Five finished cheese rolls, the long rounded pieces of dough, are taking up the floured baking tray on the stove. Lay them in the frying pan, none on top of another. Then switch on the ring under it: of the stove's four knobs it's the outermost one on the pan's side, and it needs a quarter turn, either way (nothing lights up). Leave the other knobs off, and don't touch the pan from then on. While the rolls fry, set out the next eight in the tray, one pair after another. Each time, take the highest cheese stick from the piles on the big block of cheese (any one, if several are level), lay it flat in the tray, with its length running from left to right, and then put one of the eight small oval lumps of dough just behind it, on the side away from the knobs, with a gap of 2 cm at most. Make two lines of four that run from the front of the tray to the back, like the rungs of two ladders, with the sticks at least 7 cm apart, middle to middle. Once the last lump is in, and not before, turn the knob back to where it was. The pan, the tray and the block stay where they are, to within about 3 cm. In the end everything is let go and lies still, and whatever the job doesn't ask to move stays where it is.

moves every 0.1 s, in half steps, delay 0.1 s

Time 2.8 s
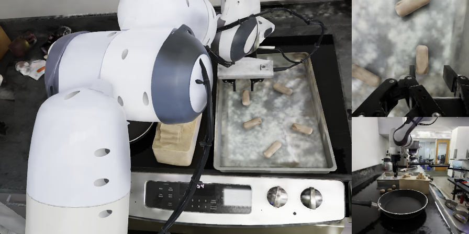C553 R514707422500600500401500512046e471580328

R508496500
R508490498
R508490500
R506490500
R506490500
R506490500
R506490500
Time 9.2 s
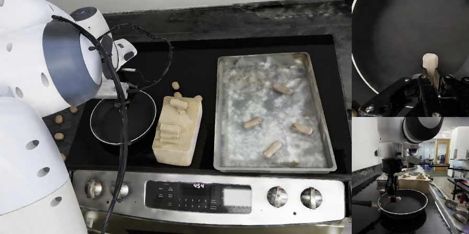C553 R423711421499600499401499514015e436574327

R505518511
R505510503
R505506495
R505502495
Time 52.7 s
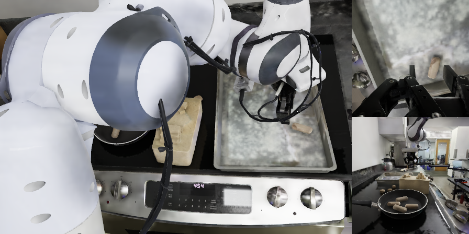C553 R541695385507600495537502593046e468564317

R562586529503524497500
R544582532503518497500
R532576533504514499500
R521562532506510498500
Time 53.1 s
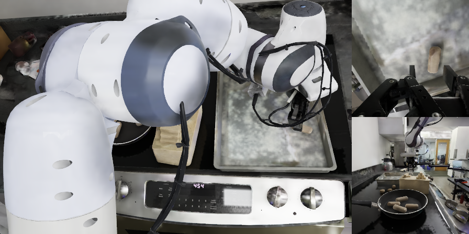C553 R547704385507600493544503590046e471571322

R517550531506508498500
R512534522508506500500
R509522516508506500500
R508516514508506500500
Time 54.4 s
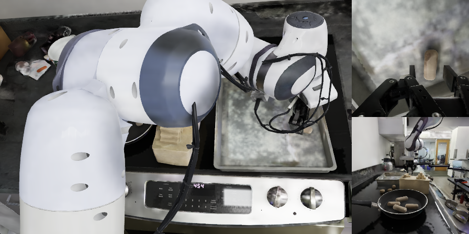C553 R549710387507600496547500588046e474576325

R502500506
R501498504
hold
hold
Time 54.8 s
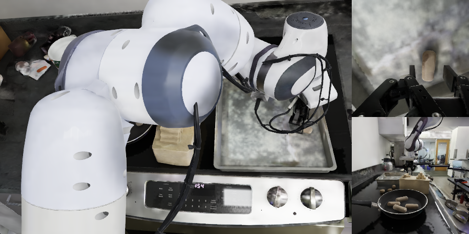C553 R549710388508600496547500588046e474576325

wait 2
R497500503498496501500
R494500508498494501500
R496514507498494501500
R497528503498494501500
R500532500
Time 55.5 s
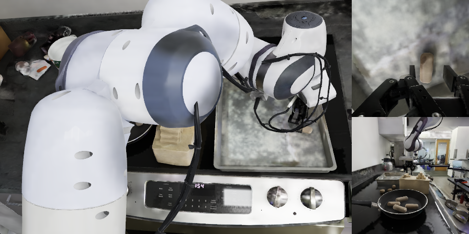C553 R549711389507600496547500588046e474577325

R504530499
R506520500
R505510503
R503502503
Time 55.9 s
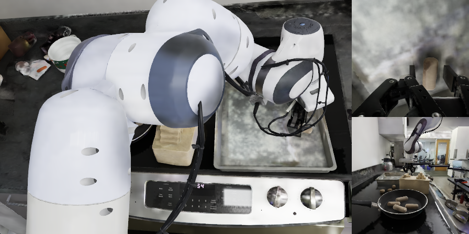C553 R549716389508600495546501589046e475579327

R503498503
R501498504
hold
R501500502502496499460
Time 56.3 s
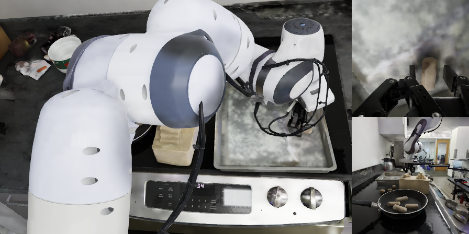C553 R549715389508600495546501589046e475580327

R500500500500496500460
R499500498500498500460
R499500498500498500466
R499498498500498500475
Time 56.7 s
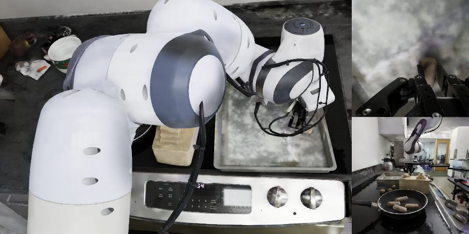C553 R549715389508600496545500589020e475580327

R499498498500500500485
R499498498500500500485
R499498498500500500485
R497480497
R493462498
R467426501501490502490
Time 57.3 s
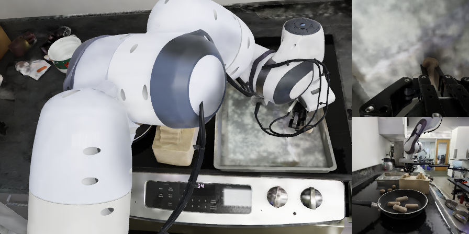C553 R549715390508600496545500589015e475578326

R440392502499478502490
R391376496497464503490
R352372488493452504490
R321386480493442504490
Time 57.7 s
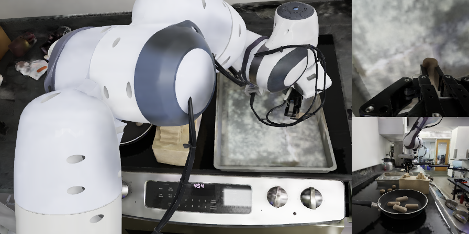C553 R540702395508600500531497595015e470570322

R308400471491436505490
R302418466493430504490
R304428466493424504490
R309436467495420503490
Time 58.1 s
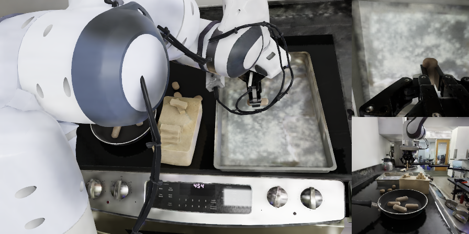C553 R512689397506600501497499600015e460557312

R314440469496416501490
R317446473498414501490
R320450476500414500490
R321458480501414498490
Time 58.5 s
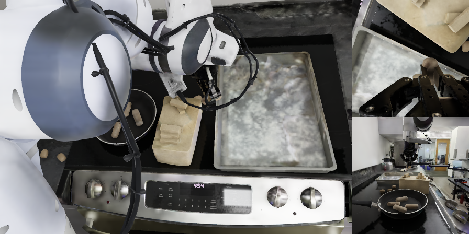C553 R483682397503600502455499589015e453549303

R323468481501414496490
R326486485503416495490
R327502489503416495490
R341530493502422493490
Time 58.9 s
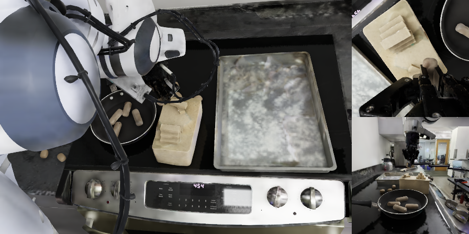C553 R457679398501600505424498565015e448546299

R352554498502426493490
R385584504502436493490
R411608509502444493490
R445628513502452493490
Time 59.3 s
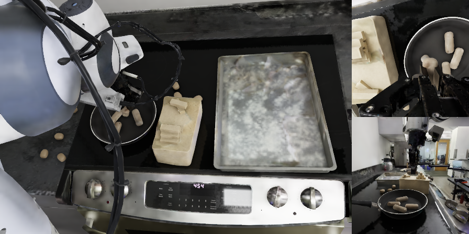C553 R431687398499600507405497530015e443549303

R465636516502458491490
R483622521502468493490
R491606527500474494490
R497578528501482496490
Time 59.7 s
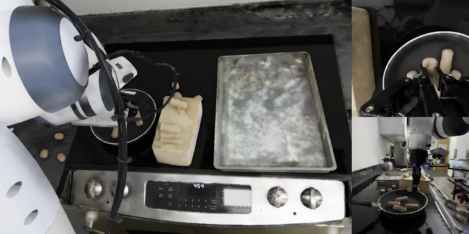C553 R427703398499600508401498515015e440556312

R501556529501488496490
R502538522501492496490
R503526518501494496490
R504516507
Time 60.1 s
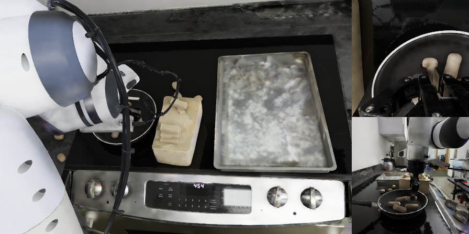C553 R426712401499600508400498509015e439562319

R504510499
R503508497
R503506497
R503506497
R503506497
R503506497
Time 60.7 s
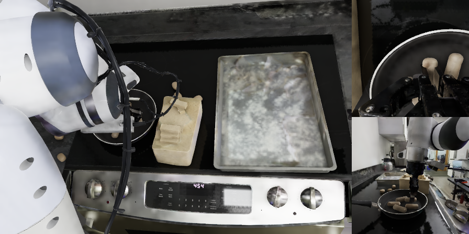C553 R426713401499600508400499508015e439563319

R503506497
R503504497
R504502499
hold
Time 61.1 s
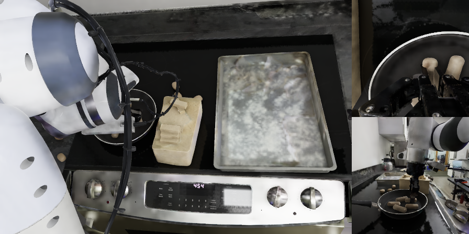C553 R426714401500600508400500506015e439564320

hold
hold
hold
hold
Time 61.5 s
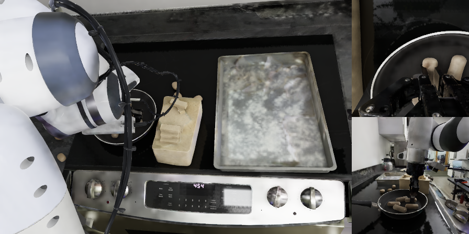C553 R427714401501600508400500507015e439564320

hold
hold
hold
R500498500500500500514
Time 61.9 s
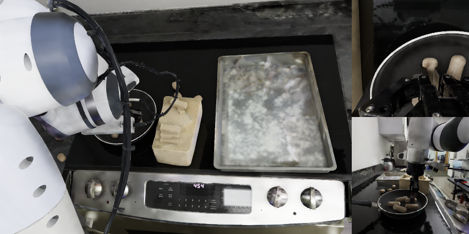C553 R427714401501600509400500508015e439564320

R500498500500500500513
R499480498500500500513
R499464496500500500506
R493430481498502501512
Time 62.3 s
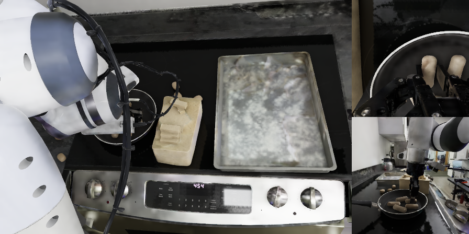C553 R426713401501600509400500508028e439562318

R488400462496502501512
R470400419492504500512
R452408382490504501505
R434446346488504501500
